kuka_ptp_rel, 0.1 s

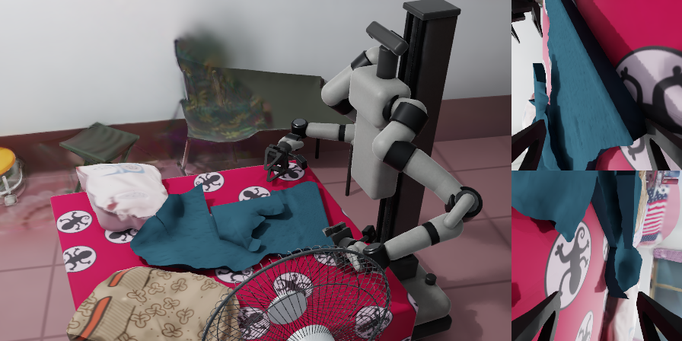R joints 50 12 42 -132 -65 -73 -14, 281 -207 56, 73 61 -31, 24 20 95, 63. L joints 42 64 28 -123 -62 -74 4, 230 189 46, 11 -88 -46, -20 44 -88, 80. Camera 928 1435 1275, -28 -78 -56, -94 34 0

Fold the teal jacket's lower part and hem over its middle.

R: GRIP(63.1)
L: PTP_REL {A1 0.32, A2 1.01, A3 0.67, A4 -0.42, A5 2.09, A6 -0.10, A7 -1.30}
L: GRIP(81.1)
